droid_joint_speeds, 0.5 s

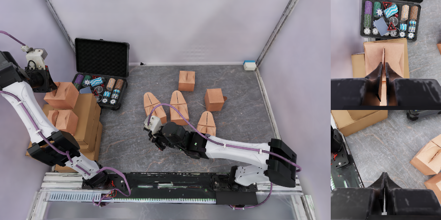R joints 69 79 52 -1 4 2, 154 78 189, 37 80 -47, 91 -42 0, 0. L joints 37 96 118 -76 27 31, 327 479 336, 70 -4 -72, -5 -100 1, 4. Camera -139 -8 952, 50 3 -87, 2 -100 -2

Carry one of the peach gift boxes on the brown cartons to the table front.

[0.00, 0.00, 0.00, 0.00, 0.00, 0.00, 1.00, 0.00, 0.00, -0.01, 0.00, 0.00, 0.00, 1.00]
